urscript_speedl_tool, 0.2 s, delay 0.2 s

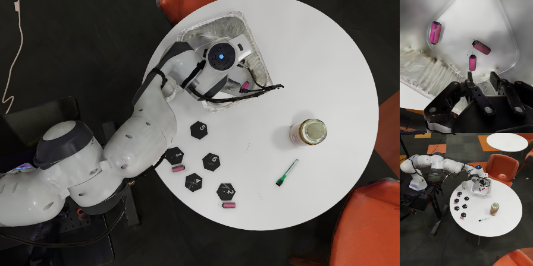R 84 1108 366, 9 95 29, -96 1 27, 41. Camera 1207, 0 100 9, 100 0 0

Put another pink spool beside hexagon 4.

speedl(in_tool([0.000, 0.000, 0.000, 0.00, 0.00, 0.00]), a=5)
rq_move(139)
